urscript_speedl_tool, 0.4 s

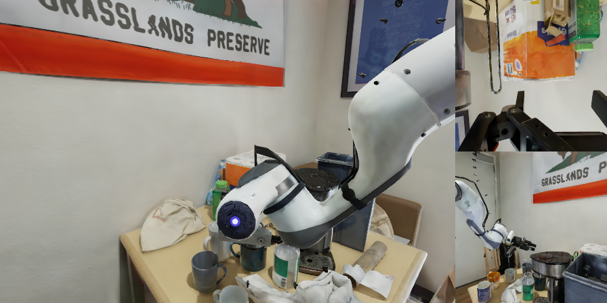R 65 291 674, 15 26 95, -99 -4 17, 76. Camera 575, 0 21 98, 100 0 0

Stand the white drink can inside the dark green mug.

speedl(in_tool([-0.003, 0.001, -0.001, 0.00, -0.01, -0.01]), a=5)
rq_move(34)
